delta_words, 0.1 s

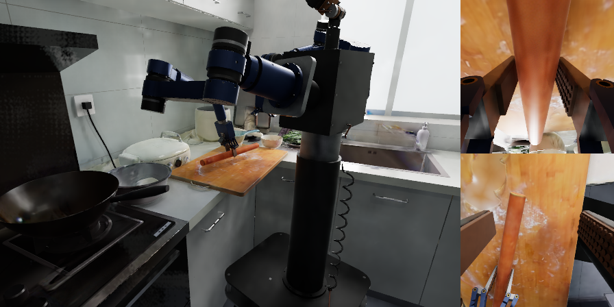R 174 302 1350, 0 100 1, 86 0 -51, 71. L 8 418 1237, 24 94 24, -70 -1 71, 34. Camera 490, 0 32 95, 100 0 0

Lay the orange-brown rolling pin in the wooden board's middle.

R open 1 L down 13 tipaway 0 close 5
